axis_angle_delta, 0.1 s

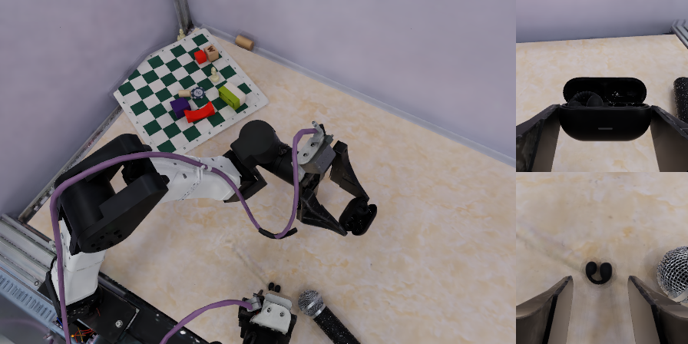R 186 -18 56, 90 18 -39, 21 -98 4, 44. L 367 -68 206, -11 -99 12, -99 12 1, 69. Camera 142 -5 753, 35 19 -92, 49 -87 1

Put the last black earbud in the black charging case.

right position: 0.1 -0.2 -0.4; rotation: 0.56 -0.64 -0.53 2.8; gripper: 4.3
left gripper: 2.8
